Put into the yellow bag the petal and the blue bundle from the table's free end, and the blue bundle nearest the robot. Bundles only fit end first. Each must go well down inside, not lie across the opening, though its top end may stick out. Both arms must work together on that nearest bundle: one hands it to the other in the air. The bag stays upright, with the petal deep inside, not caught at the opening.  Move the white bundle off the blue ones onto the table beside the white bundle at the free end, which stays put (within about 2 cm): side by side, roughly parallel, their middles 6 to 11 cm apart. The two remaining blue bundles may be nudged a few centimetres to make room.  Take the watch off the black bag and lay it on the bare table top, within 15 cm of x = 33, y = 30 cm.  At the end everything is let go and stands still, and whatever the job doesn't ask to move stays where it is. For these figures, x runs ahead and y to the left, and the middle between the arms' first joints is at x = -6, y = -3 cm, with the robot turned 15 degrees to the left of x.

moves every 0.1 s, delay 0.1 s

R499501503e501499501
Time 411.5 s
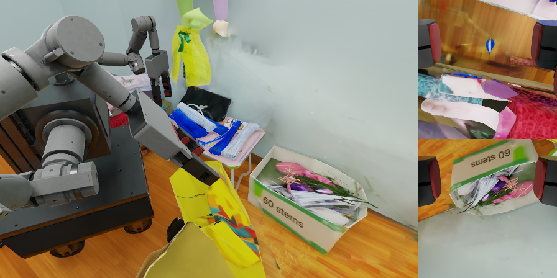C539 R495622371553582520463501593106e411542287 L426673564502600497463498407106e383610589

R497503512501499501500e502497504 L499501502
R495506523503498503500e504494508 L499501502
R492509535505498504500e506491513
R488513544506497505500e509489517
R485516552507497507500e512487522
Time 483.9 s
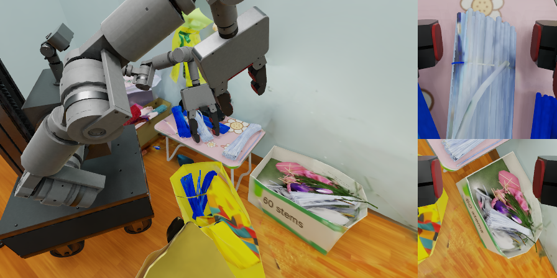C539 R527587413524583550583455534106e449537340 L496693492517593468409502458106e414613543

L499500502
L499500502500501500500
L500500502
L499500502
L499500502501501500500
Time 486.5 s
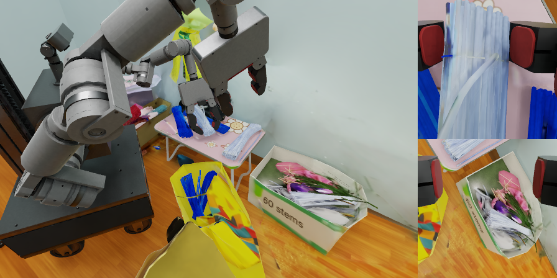C539 R527587413524583550583455534106e449537340 L496678490524592470407513465041e413610545

L504473487499513489490
L503479488498514490490
L503481488498514490490
L504481487499514490490
L504481487499514490490e498508501
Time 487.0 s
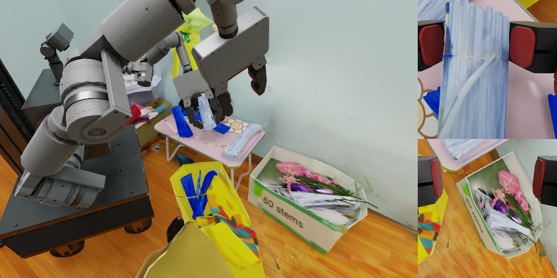C539 R527587413524583550583455534106e449537340 L498666484533586461406531490041e412612550

L504481487498514490490e498509501
L505482487498514490490
L504482486498514490490
L504481487498514490490
L504481487499514490490
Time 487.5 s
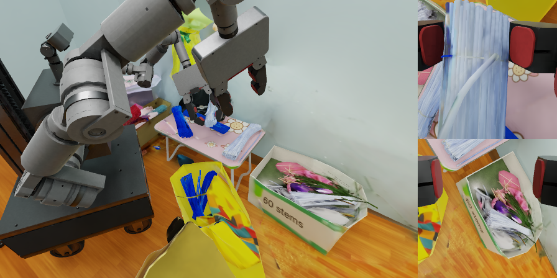C539 R527587413524583550583455534106e449537340 L500656476536578449414549513041e411614552

L502488492499508494490
L501497498
L500500500
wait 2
L500502499500501500490e501499499
L501508495500504500490e501500497
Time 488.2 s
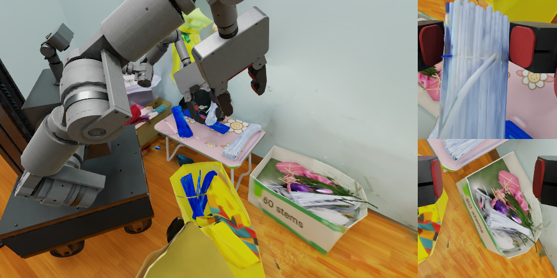C539 R527587413524583550583455534106e449537340 L501653474537576446418554519041e411614552

L502516490499507501490e502500495
L502522485498509501490e502502494
L502526483497510500490e502504493
L503529482496511499490e502505493
L503532483496510498490e502504492
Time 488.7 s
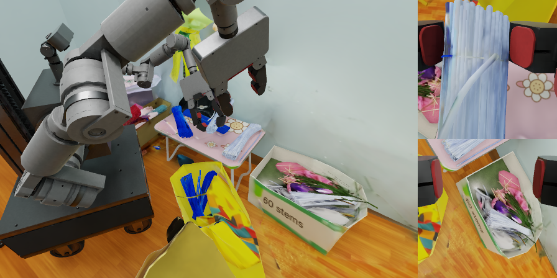C539 R527587413524583550583455534106e449537340 L503666468527573438422555531041e412615549

L504533484496509498490e502504491
L504532486496508498490e503501489
L503530489496507497490e502502491
L502525492497505497490e501502493
L502519494498503498490e501501495
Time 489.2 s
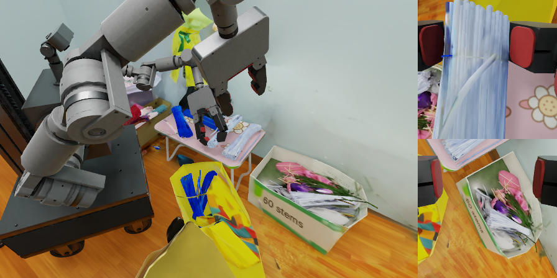C539 R527587413524583550583455534106e449537340 L504683462521568430430560537041e413617545

L501512497e501499495
L500504498e501499498
hold
hold
hold
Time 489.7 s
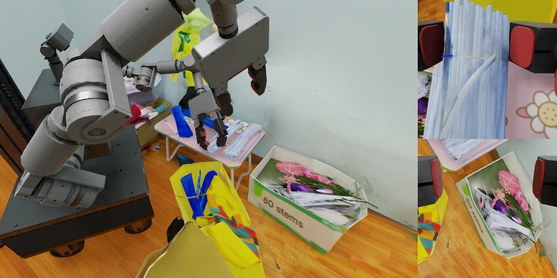C539 R527587413524583550583455534106e449537340 L504686460520567429431561538041e413618545

hold
L500500500500500500540
L500500500500500500540
L500500501500500500540
L500500500500500500532
L500500500500500500540
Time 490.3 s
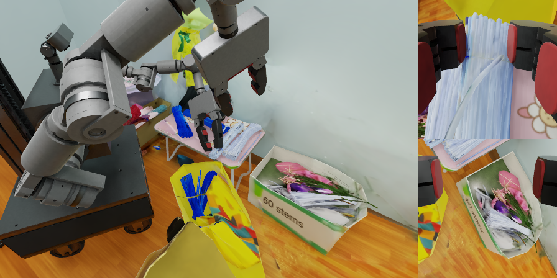C539 R527587413524583550583455534106e449537340 L504685460520567429431562538099e413618545

L500500500500500500509
hold
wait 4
L495489504
L490477507
L486471508501495502500
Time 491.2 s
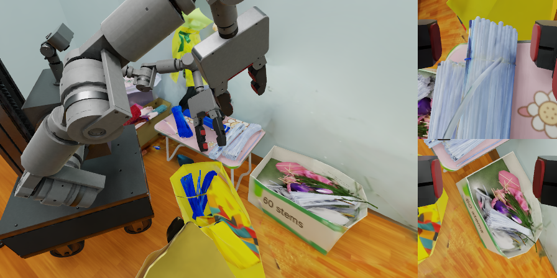C539 R527587413524583550583455534106e449537340 L503680461521567429431562538106e411619548

L483467506502490504500
L482471505503487505500
L484474505504484506500
L484474504505483506500
L485474504505483506500e504492496
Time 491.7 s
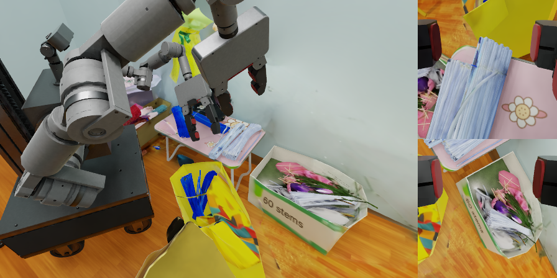C539 R527587413524583550583455534106e449537340 L493664463530573439417552521106e408621557

L492485502502490503500e504498492
L499497501
hold
hold
hold
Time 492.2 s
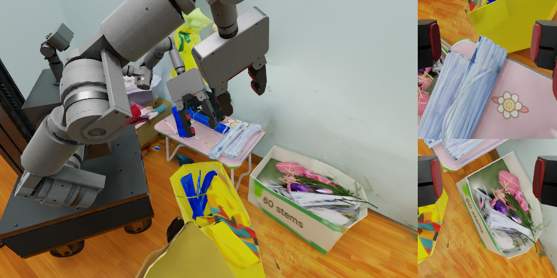C539 R527587413524583550583455534106e449537340 L491660463534575443415550515106e408620558

L497502504500499502500e500499501
L487508516501495507500e497502505
L475516531501489512500e494506510
L465522545502485516500e490510515
L459526554503482518500e489510517
L456526559504480518500e487511518
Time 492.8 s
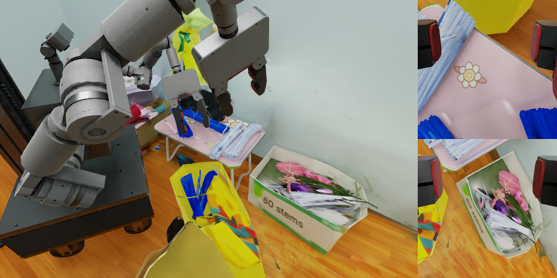C539 R527587413524583550583455534106e449537340 L477669482526584452404528496106e405622562

L456524559505480517500e487510517
L461520554506482514500e488508514
L469515543505486510500e490507511
L481509527503491506500e493505507
L493503510501497502500e497502503
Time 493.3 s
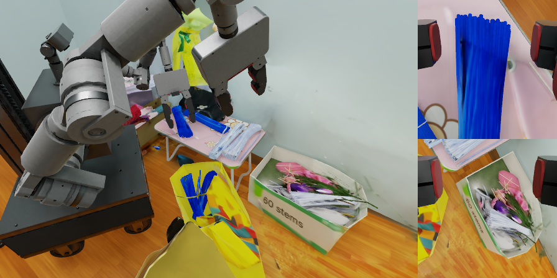C539 R527587413524583550583455534106e449537340 L459679507518592466405507469106e400626569

L499500502
hold
hold
hold
L503513503503500501500e501503497
L508538510508500503500e503508492
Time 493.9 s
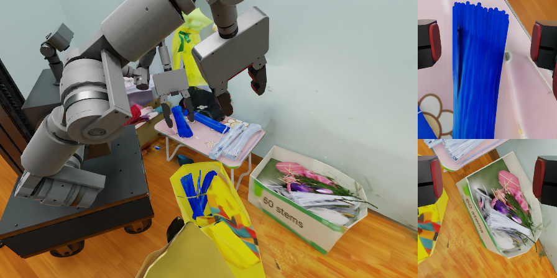C539 R527587413524583550583455534106e449537340 L459680508518593467405507469106e399627569

L508543512509500503500e503509491
L504521506505500501500e502505495
L501504501
hold
hold
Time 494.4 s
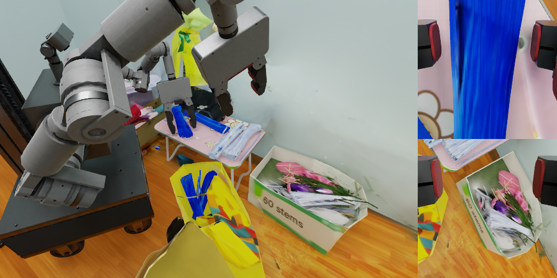C539 R527587413524583550583455534106e449537340 L461692511515596475405507470106e400629567

hold
L500500500500500500460
L500500500500500500460
L500500500500500500460
L500500500500500500460
L500500500500499500460
